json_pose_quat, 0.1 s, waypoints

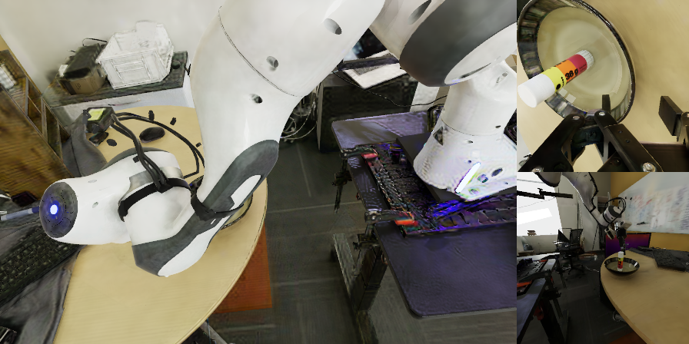R 634 25 90, -17 -52 -84, 62 60 -50, 54. Camera 432 450 634, 1 -71 -70, -99 9 -11
{"arm": {"position": [0.634, 0.025, 0.090], "rotation": [0.016, 0.344, 0.895, -0.284], "gripper": 0.054}}

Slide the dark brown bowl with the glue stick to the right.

{"arm": {"position": [0.632, 0.010, 0.062], "rotation": [0.016, 0.342, 0.896, -0.284], "gripper": 0.039}}
